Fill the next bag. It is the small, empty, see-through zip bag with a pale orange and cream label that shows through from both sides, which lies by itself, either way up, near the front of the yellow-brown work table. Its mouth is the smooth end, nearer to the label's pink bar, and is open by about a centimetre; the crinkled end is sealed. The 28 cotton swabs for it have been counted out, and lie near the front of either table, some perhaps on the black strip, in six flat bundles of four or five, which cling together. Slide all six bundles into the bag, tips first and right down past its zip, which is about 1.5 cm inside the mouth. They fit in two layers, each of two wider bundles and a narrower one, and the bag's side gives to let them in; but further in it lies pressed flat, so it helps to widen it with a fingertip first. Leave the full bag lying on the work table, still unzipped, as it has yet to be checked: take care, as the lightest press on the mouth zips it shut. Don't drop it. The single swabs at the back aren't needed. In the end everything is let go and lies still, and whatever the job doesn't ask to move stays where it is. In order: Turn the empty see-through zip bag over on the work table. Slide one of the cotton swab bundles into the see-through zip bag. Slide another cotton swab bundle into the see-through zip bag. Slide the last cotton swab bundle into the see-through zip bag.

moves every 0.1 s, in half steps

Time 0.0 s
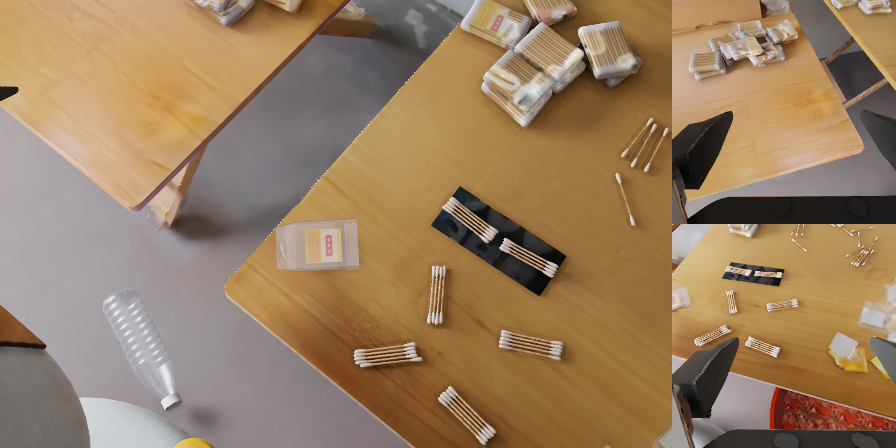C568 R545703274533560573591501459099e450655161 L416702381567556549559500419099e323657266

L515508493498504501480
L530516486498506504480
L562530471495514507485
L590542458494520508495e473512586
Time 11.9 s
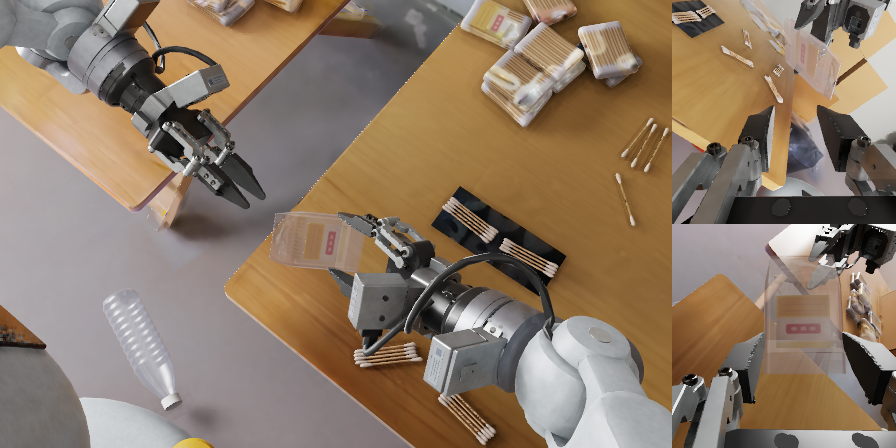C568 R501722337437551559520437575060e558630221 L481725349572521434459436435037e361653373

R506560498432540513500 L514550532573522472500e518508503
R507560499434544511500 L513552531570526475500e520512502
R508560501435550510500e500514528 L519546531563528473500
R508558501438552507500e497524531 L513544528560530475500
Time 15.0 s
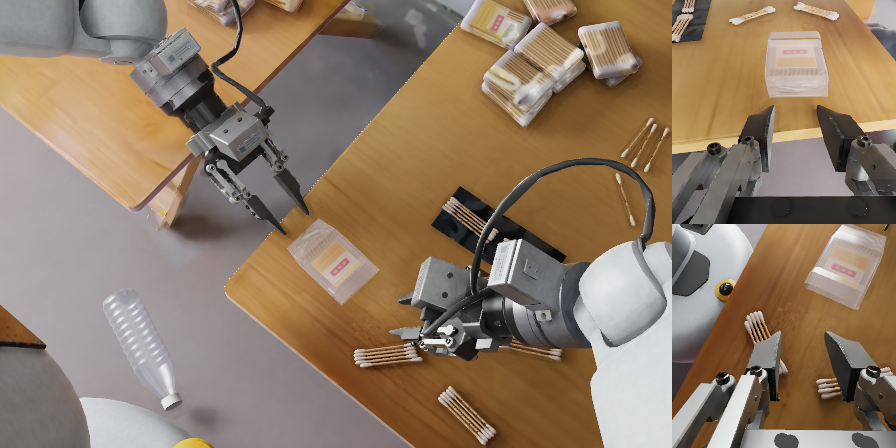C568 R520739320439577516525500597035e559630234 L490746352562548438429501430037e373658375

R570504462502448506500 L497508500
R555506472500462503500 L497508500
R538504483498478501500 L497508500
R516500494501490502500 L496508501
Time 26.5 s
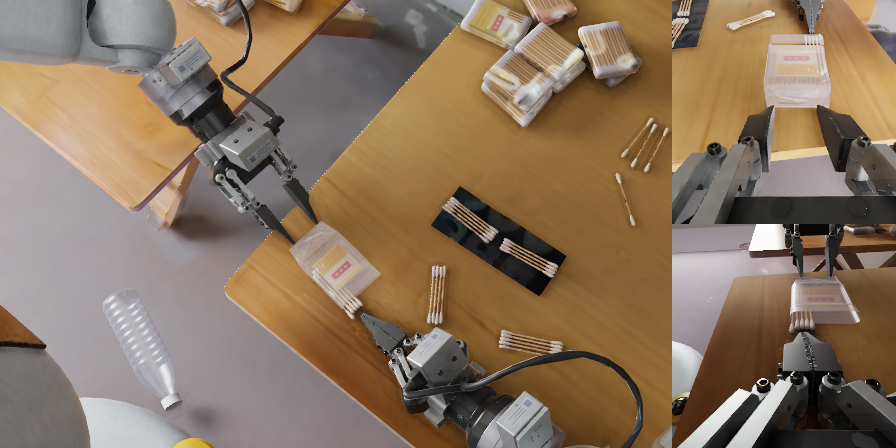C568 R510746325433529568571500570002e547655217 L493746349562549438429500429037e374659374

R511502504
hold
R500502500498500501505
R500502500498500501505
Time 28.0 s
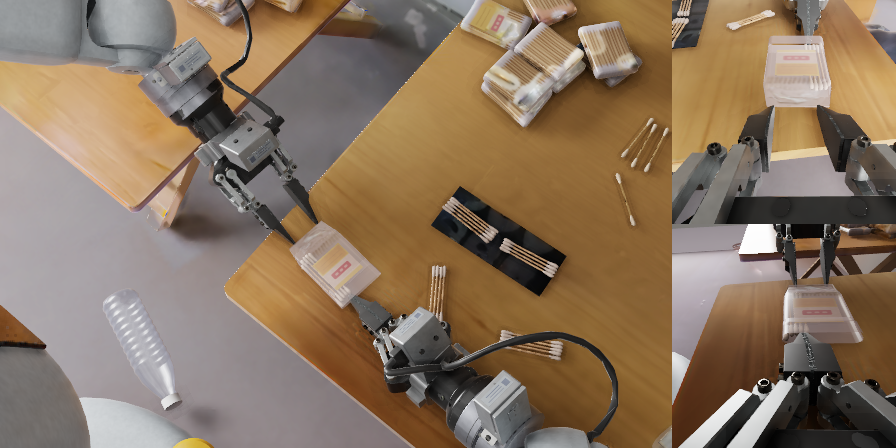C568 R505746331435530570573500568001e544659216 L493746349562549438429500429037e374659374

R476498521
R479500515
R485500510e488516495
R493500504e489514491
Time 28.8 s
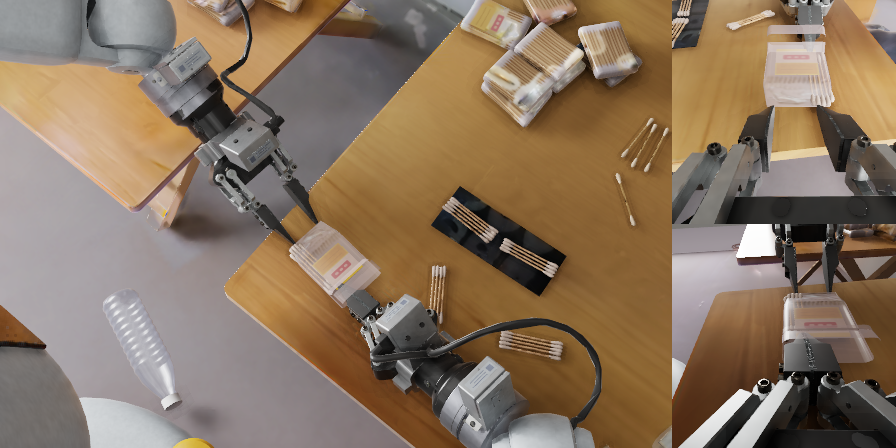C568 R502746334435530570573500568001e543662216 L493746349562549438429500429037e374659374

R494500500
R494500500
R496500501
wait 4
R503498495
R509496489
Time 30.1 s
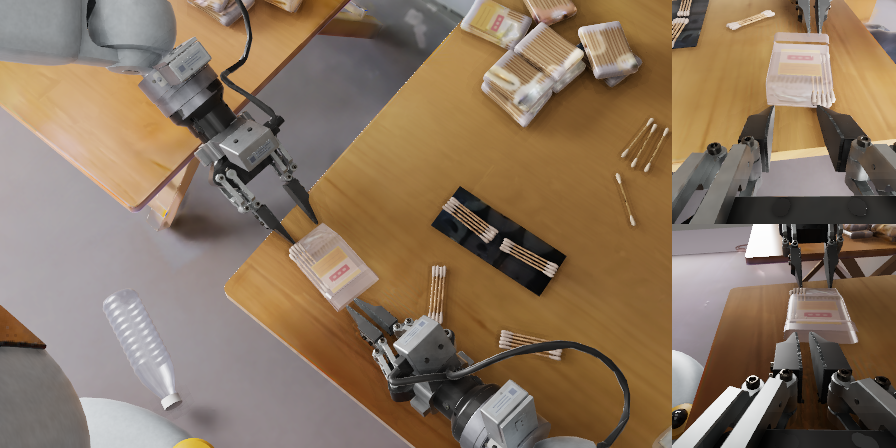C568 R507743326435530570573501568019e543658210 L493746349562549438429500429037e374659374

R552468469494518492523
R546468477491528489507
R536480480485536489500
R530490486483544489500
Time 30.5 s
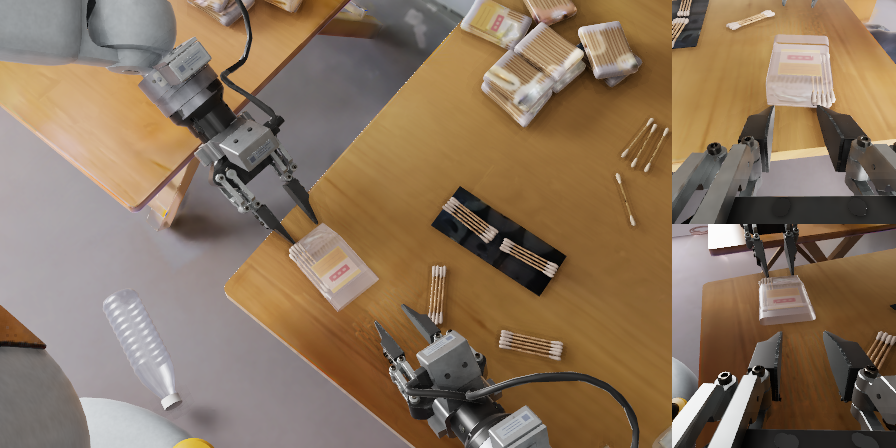C568 R517740323455541580587500549034e543649197 L493746349562549438429500429037e374659374

R527492485481546490500
R526492484478544492500
R528490487478546495500
R529492488479546497500e490482472
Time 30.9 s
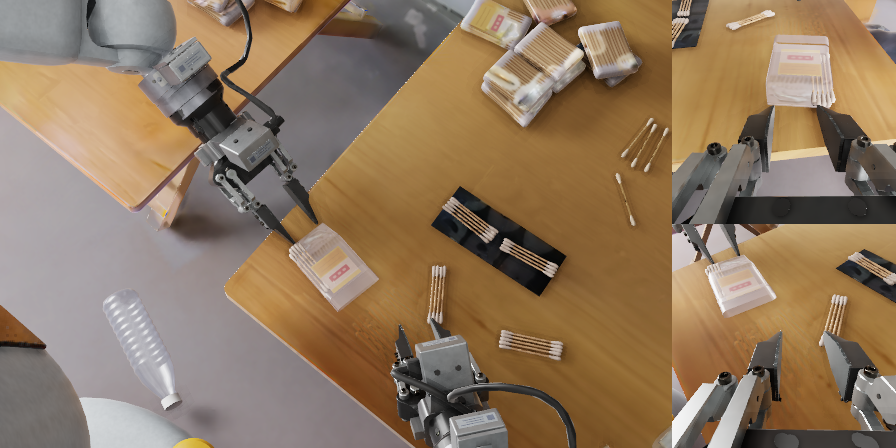C568 R524740320487556581599500516034e543641189 L493746349562549438429500429037e374659374

R525494487480542498500e489494481
R529492488480542498500
R522492492486530499500
R510492497493518501500
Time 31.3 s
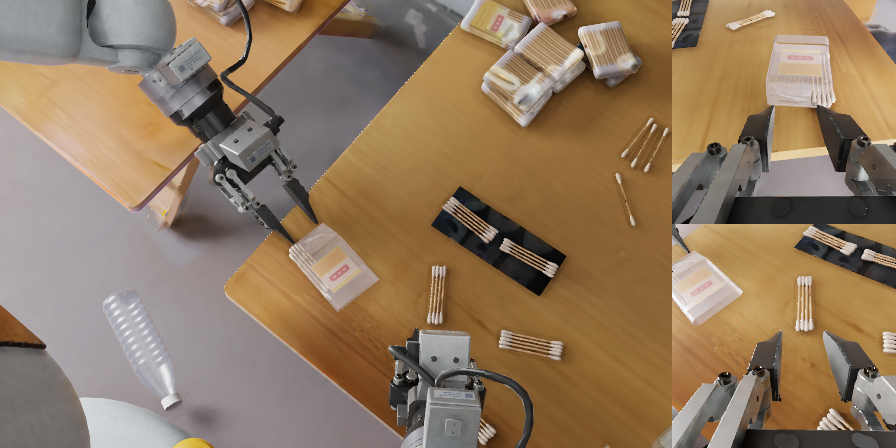C568 R529740318507566575600500491034e541641187 L493746349562549438429500429037e374659374

R509498498496508501500
R507498499
R509498498
R510498499
R509500498
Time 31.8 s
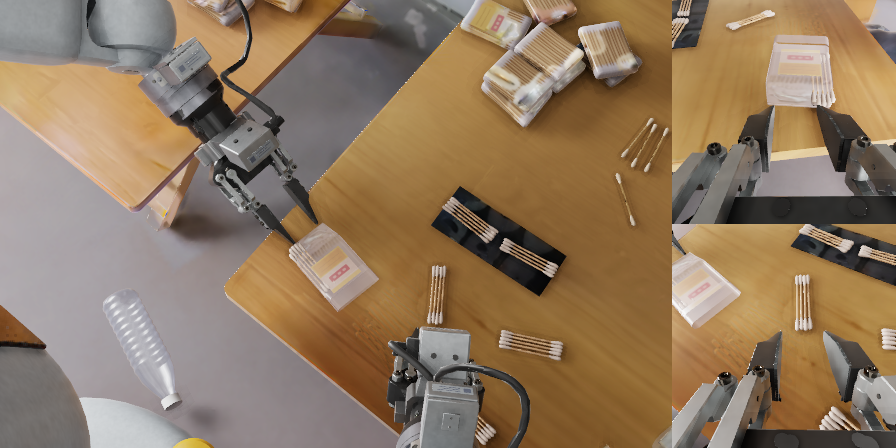C568 R529740318508567574599500489034e541641187 L493746349562549438429500429037e374659374

R509500498
R507500496
R504500499
hold
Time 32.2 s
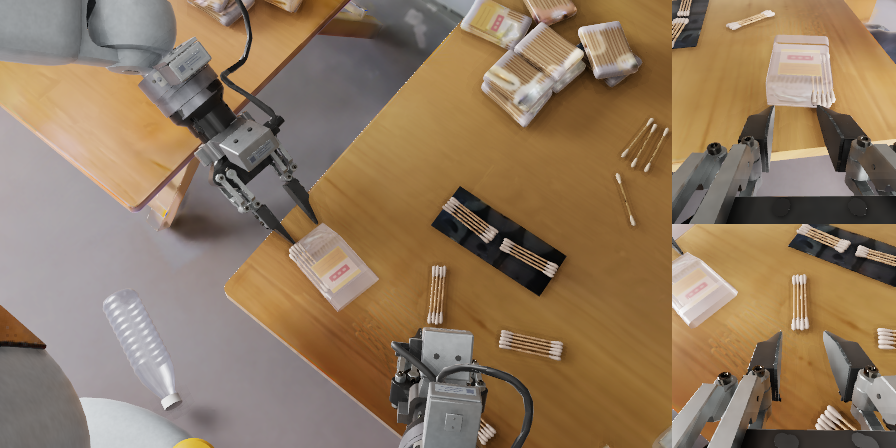C568 R529740318508567574599500489034e541641188 L493746349562549438429500429037e374659374

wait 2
R501504507
R502508514
R499518524
R499524533
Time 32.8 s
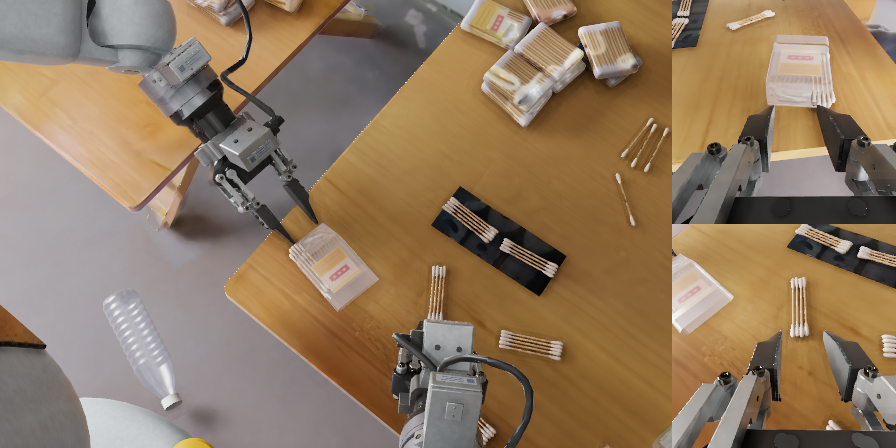C568 R530742321509567574599500488034e541645189 L493746349562549438429500429037e374659374

R500528528
R501526520
R501522510
R497514505
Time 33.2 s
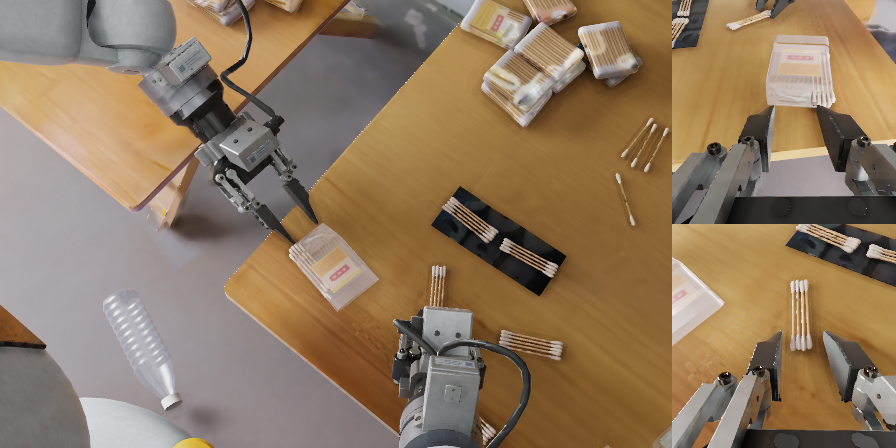C568 R531746325509567574599500488034e540650193 L493746349562549438429500429037e374659374

R496508501500500500475
R494504500500500500475
R496504498500500500483
R496504498
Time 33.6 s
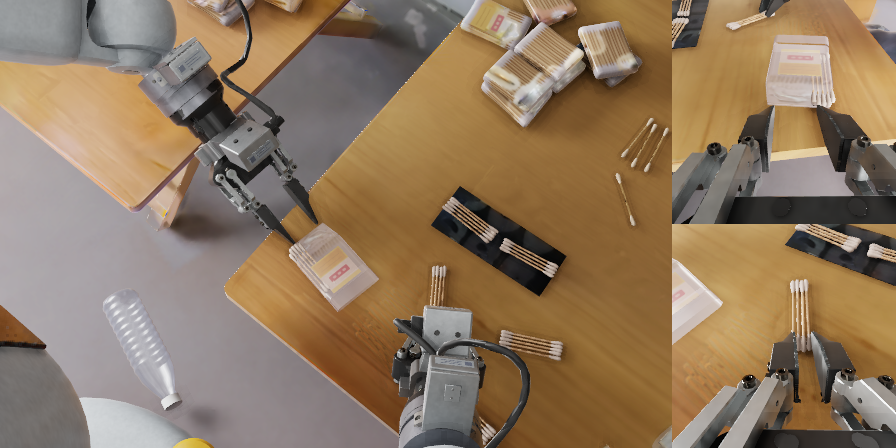C568 R531746325509567574599500488014e540650193 L493746349562549438429500429037e374659374

R496504498
R496502498
R496502498498500501505
R496502498
R496502498
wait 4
R499492498 L500500500500504500500
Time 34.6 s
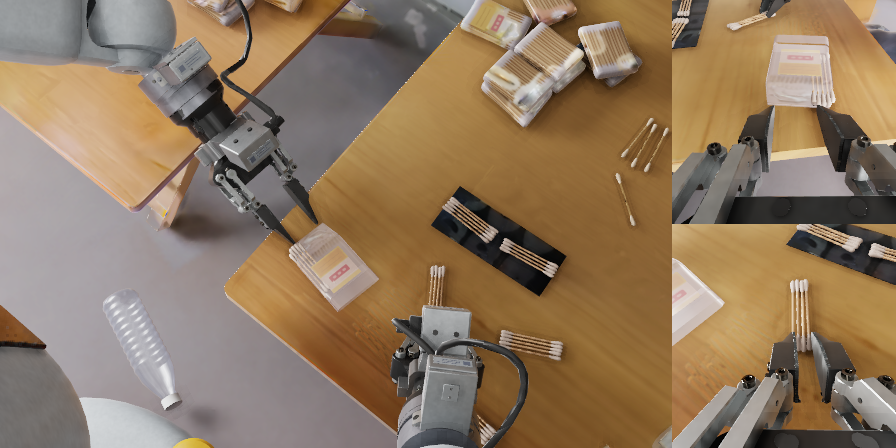C568 R530746325509567574599500488014e540650193 L493746348562549438429500430037e375659375

R500482500 L500500500500510500500
R500468494500488497500 L500500503500512500500
R502454493502478496500 L501500504500512500500
R503462485500460497500 L502500506
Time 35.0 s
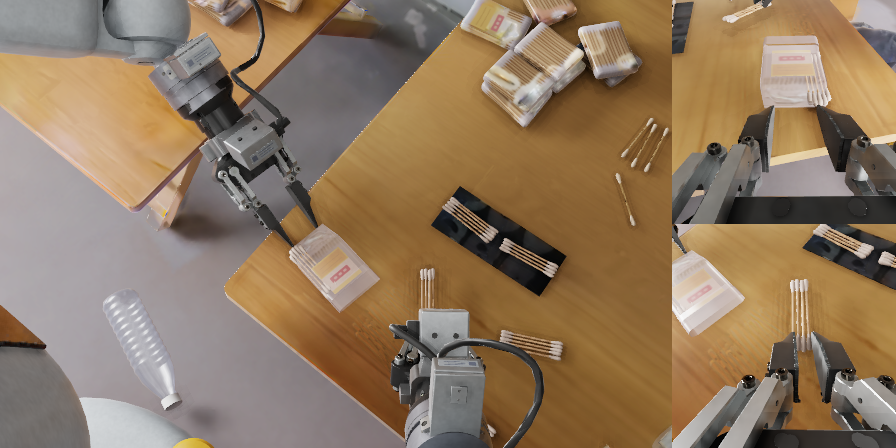C568 R527742323498568573600501501015e542645191 L493746348556548433423500436037e379659375

R496476477499444498500 L502500506
R508490469499440496500 L500500506
R507494468498438494500 L500500506
R507500474498442494500 L500500506
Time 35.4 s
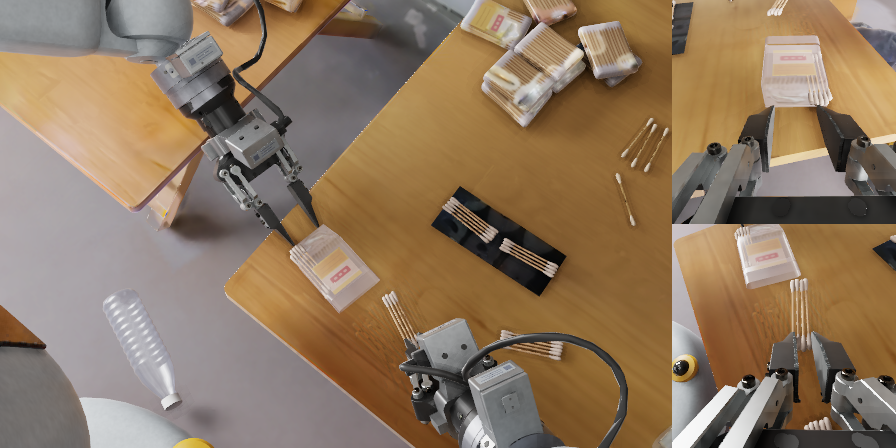C568 R522740316466570563589502546015e545639192 L493746348556548433423500436037e379660375

R506500482500448494500e505520525
R500512500502468496500e499532524
R501518517503486497500
R494516518502492499500
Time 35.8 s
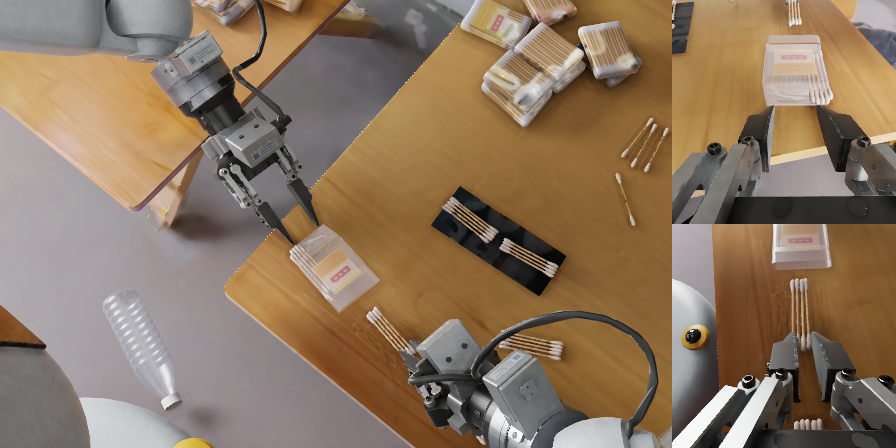C568 R521744315454571554577501564015e546644197 L493746348556548433423500436037e379659375

R499510514
R503502510
R507500505
R507498505
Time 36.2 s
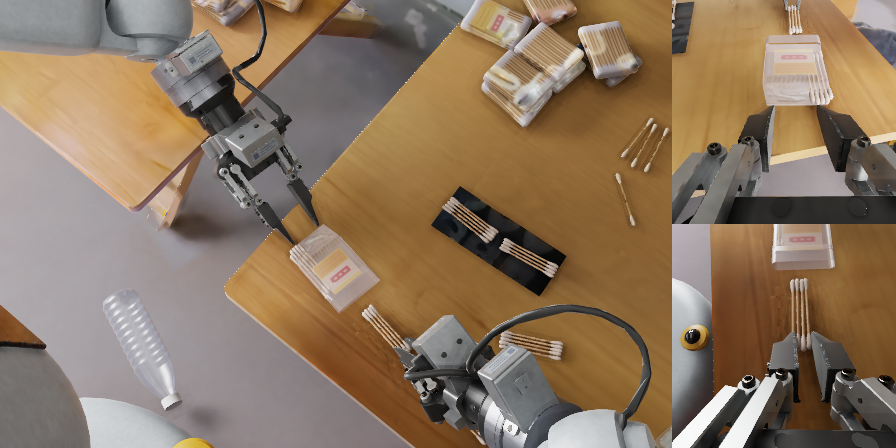C568 R520745316454571553577502564015e546645198 L493746348556548433423500436037e379659375

R507496505
R507496505
R507496505
R505496506
R505496503
R504498502
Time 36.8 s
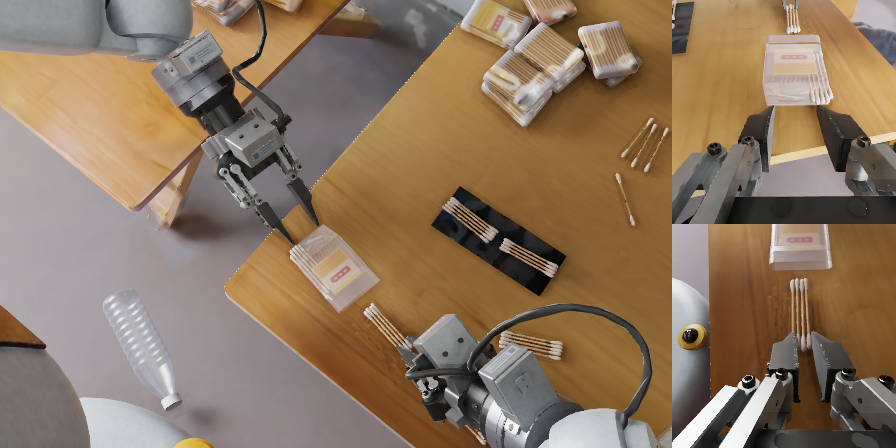C568 R520745316454571554576501564015e546645198 L493746349556548433423500436037e379659375

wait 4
R498500504
R497500505
R493500511
R492500515
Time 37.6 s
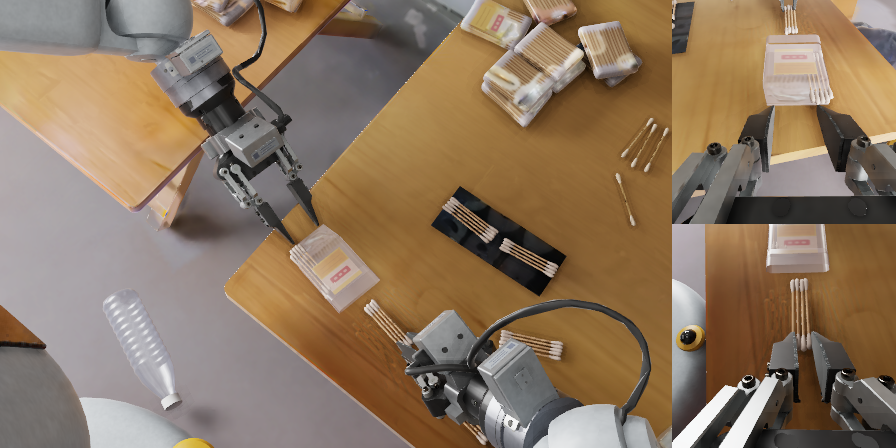C568 R520744317455571554577500564015e546646199 L493746349556548433423500436037e379659375

R485498520
R481500521
R478500524500496500500
R477500525
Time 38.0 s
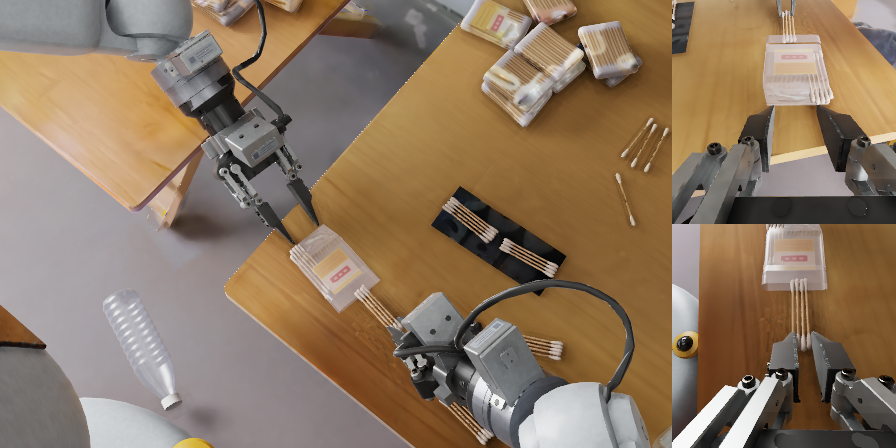C568 R517744322454571554576500565015e546649202 L493746349556548433423500436037e379659375

R477502522501496502500
R477506519500494500500
R477506519498494501500
R476502518498494501500
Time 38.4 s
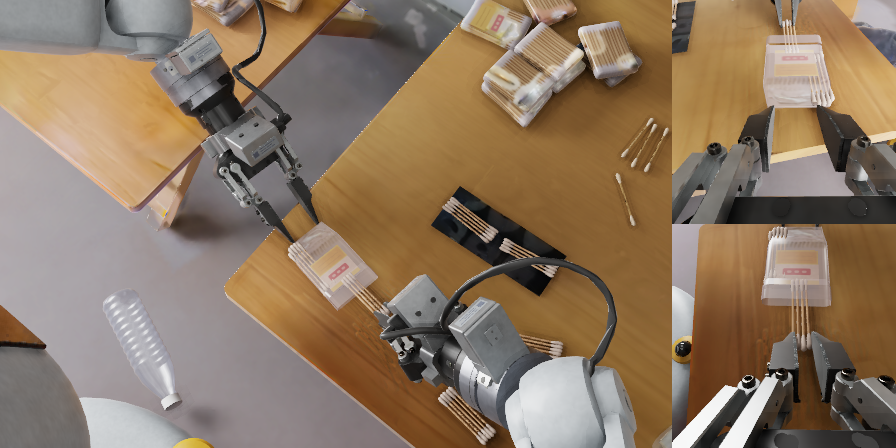C568 R514745326453571552574500568015e546652206 L493746349556548433423500436037e379659375

R473500520
R471500519 L502500496
R478500514 L502500496
R482500510e493516504
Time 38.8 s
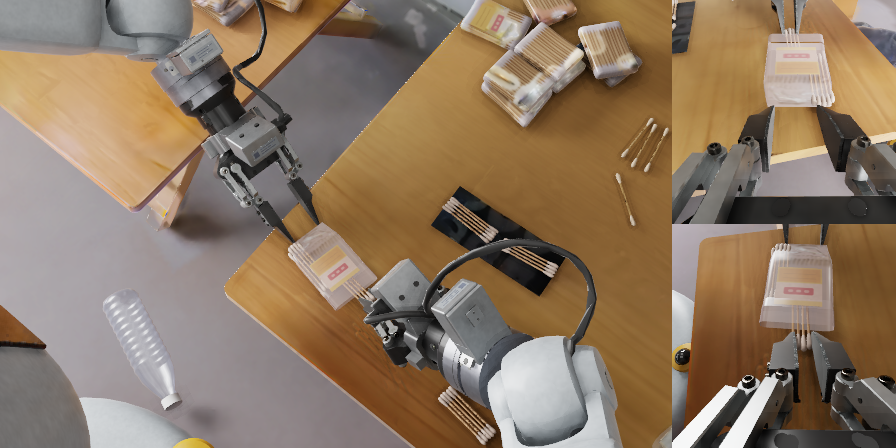C568 R510745330452571551573500568015e546654209 L493746349556548433423500436037e379659375

R490502503500500500514e493512501
R490500501501500502513
R494500500500500500510
R494500500
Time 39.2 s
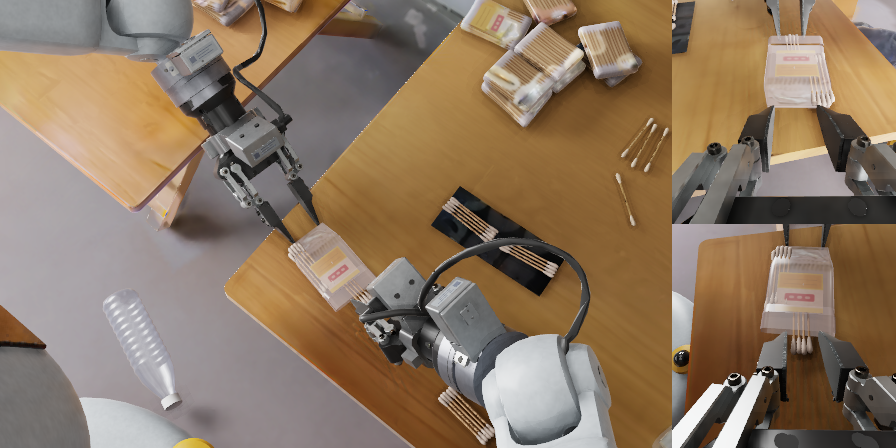C568 R509745330452571552573499568027e545655209 L493746349556548433423500436037e380659375

R496500498
hold
hold
R502502496509500511500
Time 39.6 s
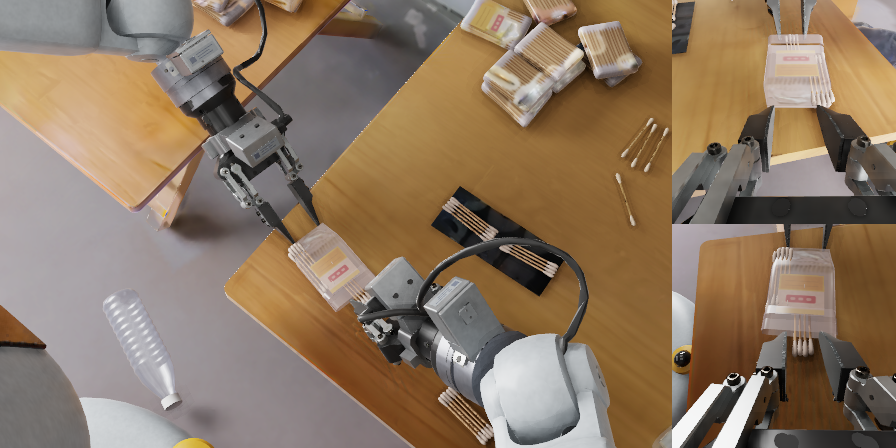C568 R508744331451569553573499569027e544656208 L493746349556548433423500436037e380659375

R505502491520502520500
R520512478531508531500
R525514474541510539500
R529526473531508531479
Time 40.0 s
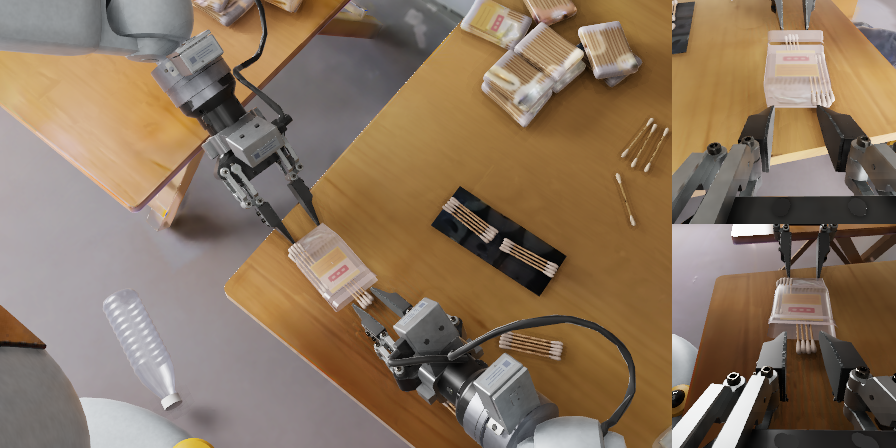C568 R510744328439540569575499566023e540660205 L493746349556548433423500436037e380659375

R529526481523508525479
R523512496514506514486e472538510
R517516496e481524503
R510502502
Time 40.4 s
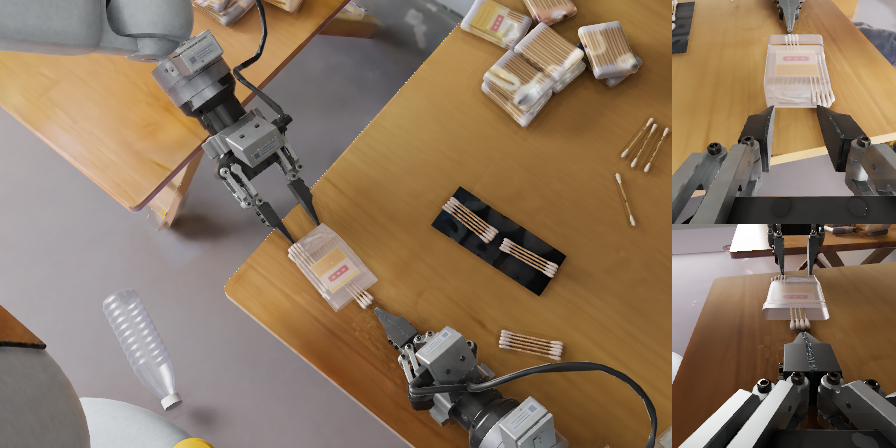C568 R513746326439529573577500564001e536666206 L493746349556548433423500436037e380659375

R504500502500500500505
R499502498500498500505
R500502500
hold
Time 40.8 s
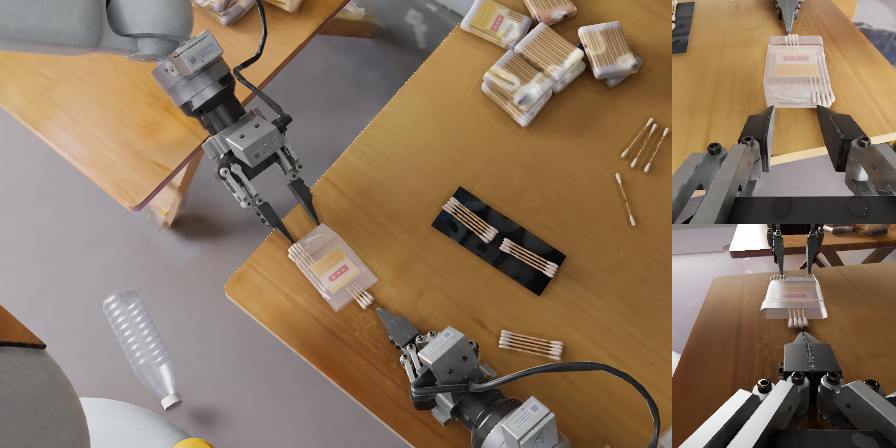C568 R513746326438529573576500564001e535667207 L493746349556548433423500436037e380659375

hold
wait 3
R494500505500502500500
R491500511500504500500
R480500517498506501500
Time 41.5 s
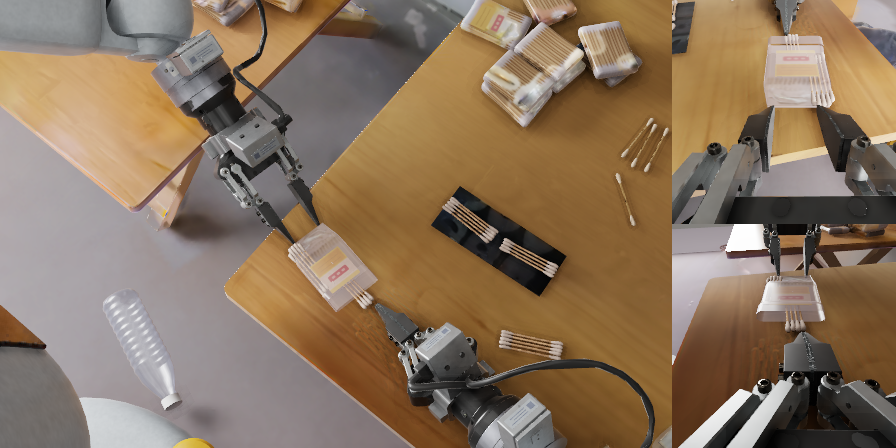C568 R513746328440529575578499563001e535667207 L493746349556548433423500436037e380659375

R471498522
R467498523
R468496521e484518500
R471496522e483518499
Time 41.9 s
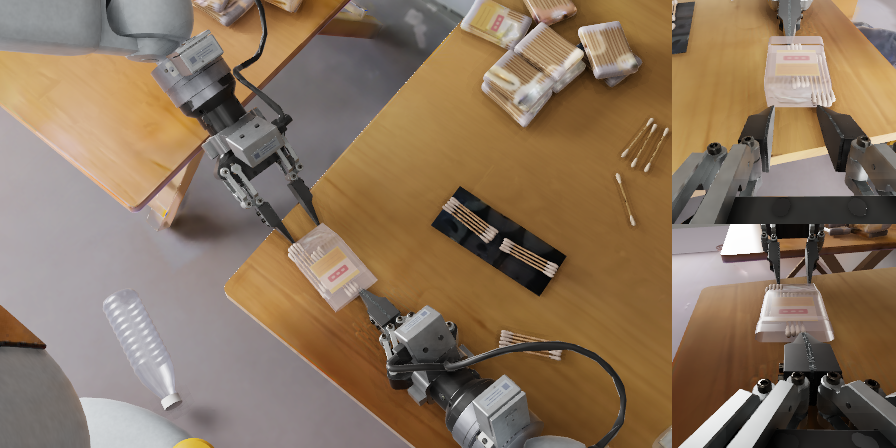C568 R508746333441530575578500562001e533669207 L493746349556548433423500436037e380659375

R473498520
R479500515
R482500510
R490500503
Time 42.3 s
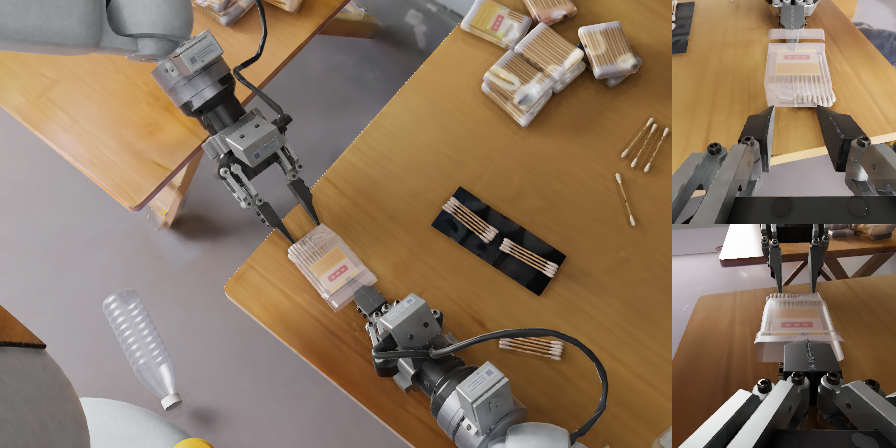C568 R505746336441529575578500562001e532671208 L493746349556548433423500436037e380659375

R493500501
R496500501
R496500501
R494500500
R497500500
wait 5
R502498493
R508498488
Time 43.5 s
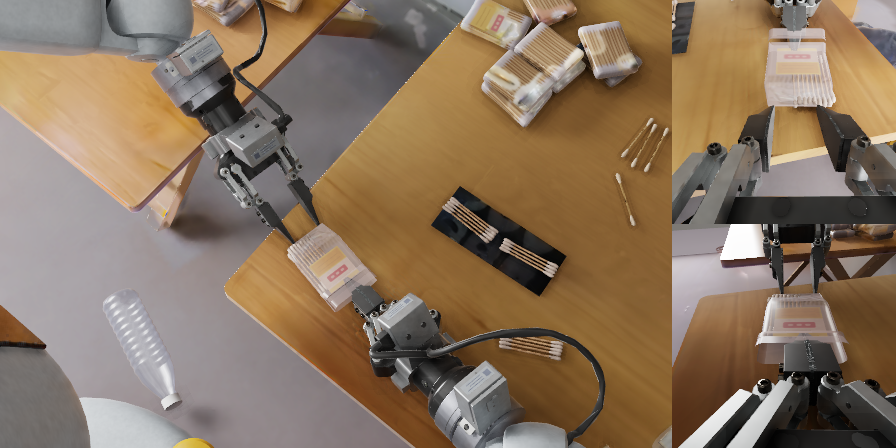C568 R504746335440529575578500562001e532670207 L493746349556548433423500436037e380659375

R522496474
R539494462
R549484453499504496533
R552474453499504496533
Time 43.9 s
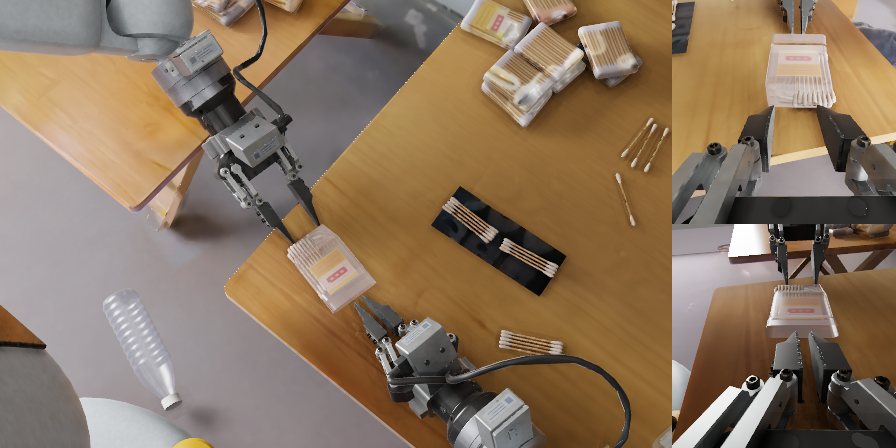C568 R509744327441530575579501562019e534666202 L493746349556548433423500436037e380659375

R560466444494500492523e513458453
R568466435488496489507e515448453
R585478424483496483500
R591490416480496480500
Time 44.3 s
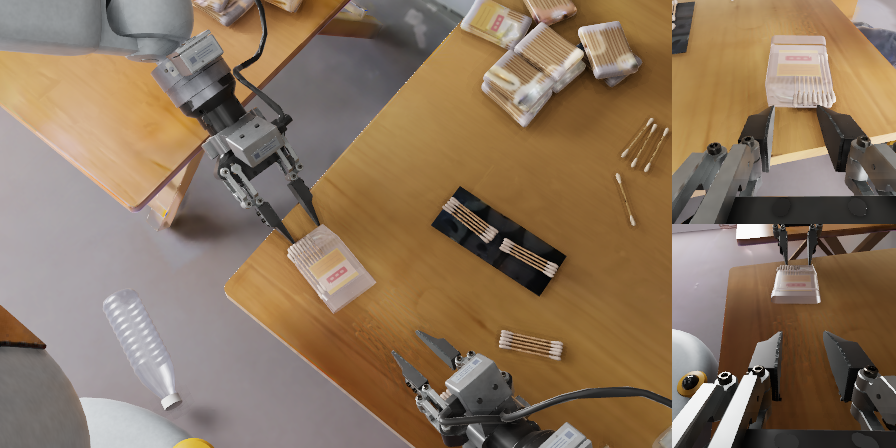C568 R523740312442542569577501564034e537655194 L493746349556548433423500436037e380659375

R593498412479494478500
R596498412478494477500
R592496417479494478500
R586496419480494480500e505460478
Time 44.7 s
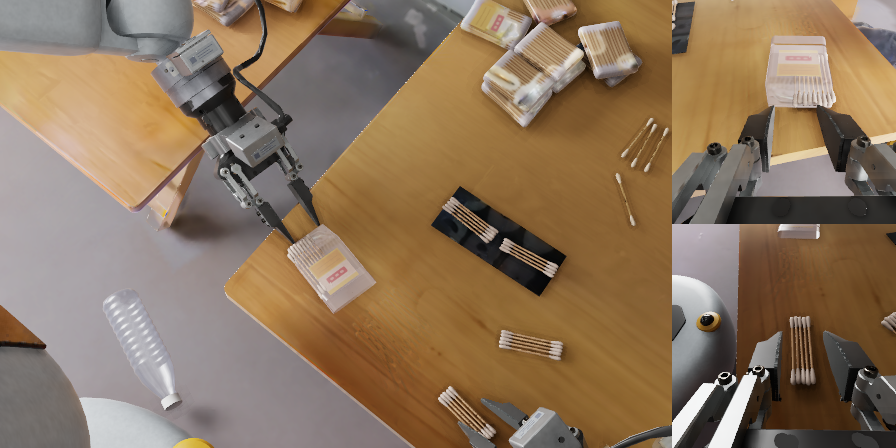C568 R539740294445561558573501568034e541643188 L493746349556548433423500436037e380659375

R566498445486498486500e500476484
R549496464491500489500
R526498481496500493500
R515496493
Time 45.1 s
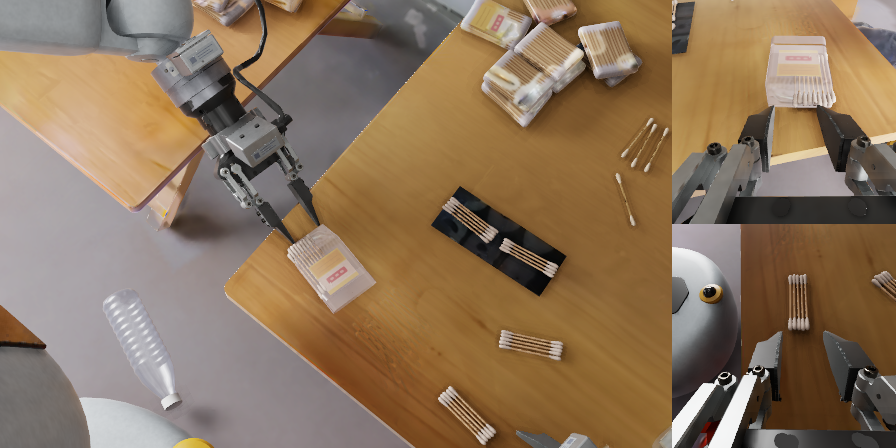C568 R546740288449567554572500569034e541640186 L493746349556548433423500436037e380659375

R507496499
R508496501
R510496499
R510496499
R508498501
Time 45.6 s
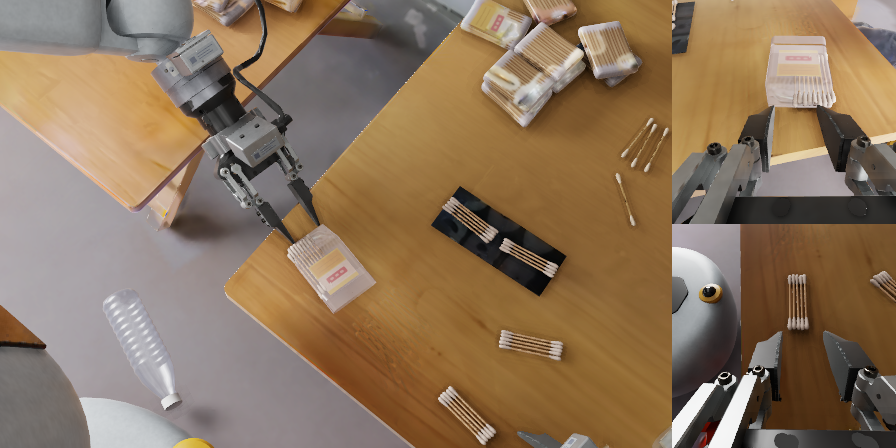C568 R546740288449567554573500569034e541639186 L493746349556548433423500436037e380659375

R506498500
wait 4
R495504504
R489508509
R476518515
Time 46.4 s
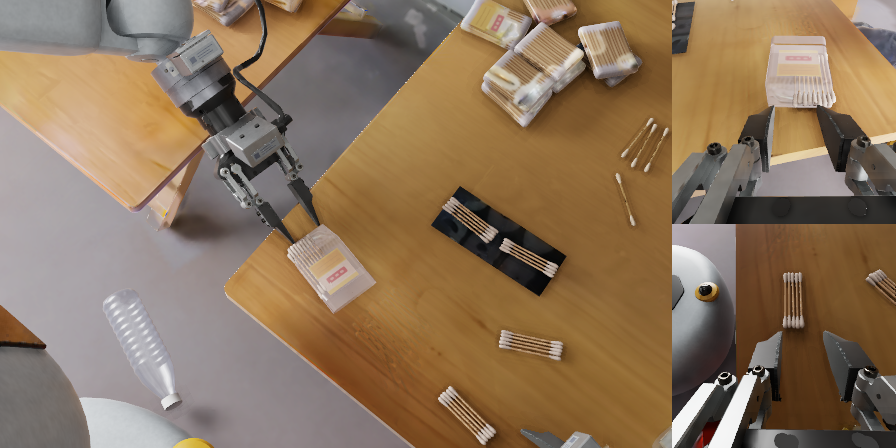C568 R547741289450568554573499568034e541640187 L493746349556548433423500436037e380659375

R464526522
R464528517
R472528513
R482520507
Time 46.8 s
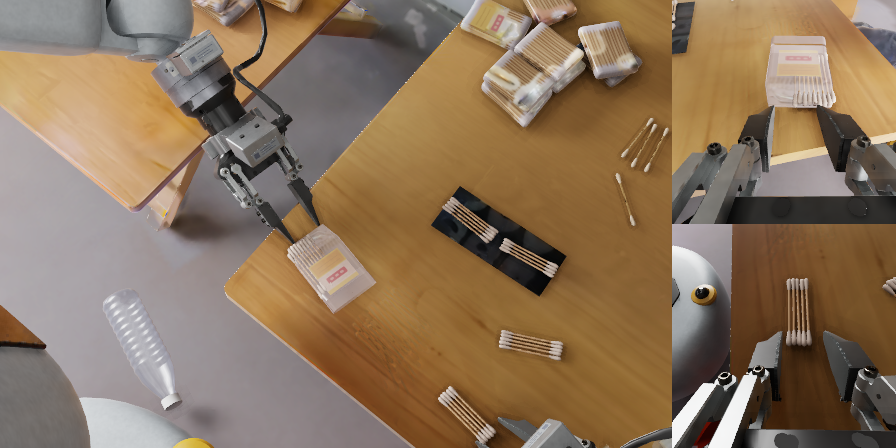C568 R542745292450567554573499569034e541644188 L493746349556548433423500436037e380659375

R490514503
R494510500498500501475
R494506500500500503475
R494504500500500503483
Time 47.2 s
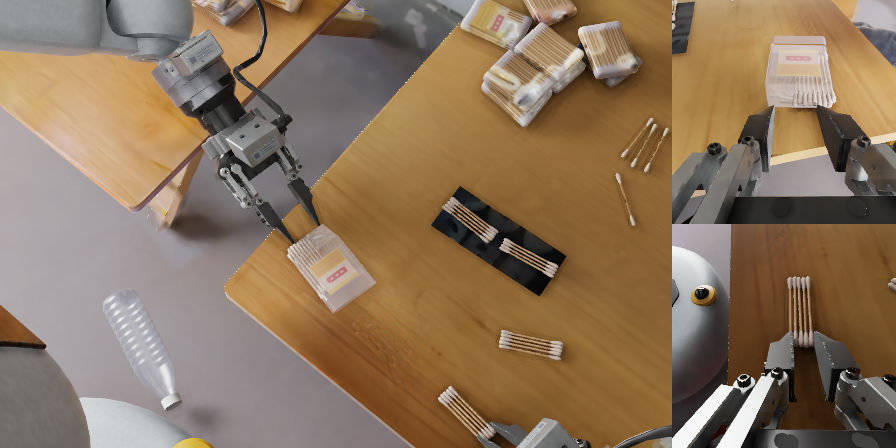C568 R542746292449567554573499569018e540645189 L493746349556548433423500436037e380659375

R494504500498500501492
R494504500498500501492
R494502500498500501492
R494502500
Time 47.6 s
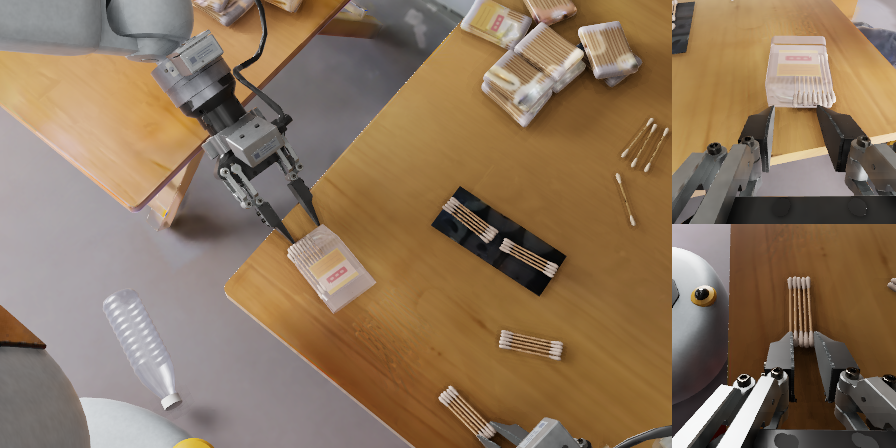C568 R541746293449567554573500568018e540645189 L493746349556548433423500436037e380659375

R496502498
R496502498
R496502498
R496502498
R496502498
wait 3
R499494498
R499484498
R492470512500502497490
R487456532500504497490
